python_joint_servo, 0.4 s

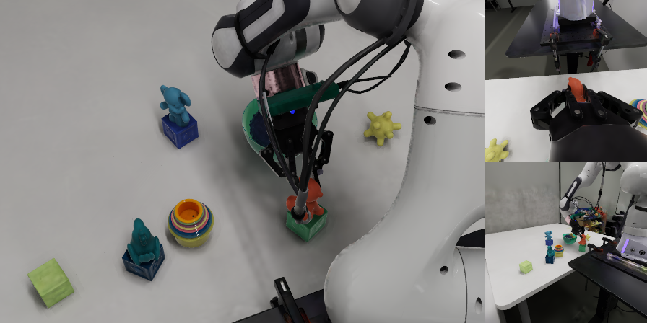R joints -26 46 22 -108 -18 99 15, 379 -45 130, -77 1 -64, 7 99 -7, 30. Camera -180 300 1135, 53 -21 -82, -37 -93 0
arm.servo_j([-0.452, 0.800, 0.383, -1.893, -0.307, 1.731, 0.262])
arm.gripper.move(0.030)

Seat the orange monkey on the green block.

arm.servo_j([-0.461, 0.799, 0.386, -1.895, -0.311, 1.720, 0.271])
arm.gripper.move(0.000)
